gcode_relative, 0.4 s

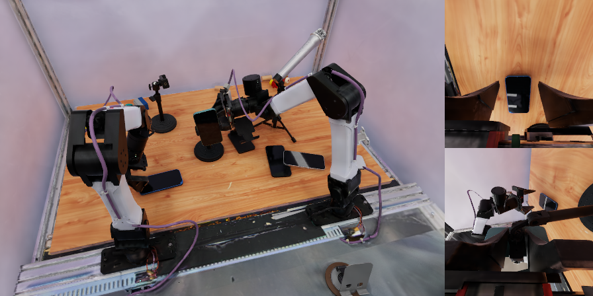R 315 43 175, 7 98 -18, -3 -18 -98, 33. L 238 300 56, -1 43 -90, 100 9 3, 86. Camera -403 163 779, 69 -16 -70, -23 -97 0

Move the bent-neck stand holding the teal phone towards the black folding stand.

T1 G91 G1 X-0.5 Y0.5 Z2.1 A0.4 B-0.2 C0.3 S55.7
T2 G91 G1 X-0.7 Y5.2 Z5.7 A-0.4 B0.4 C-2.7 S85.5
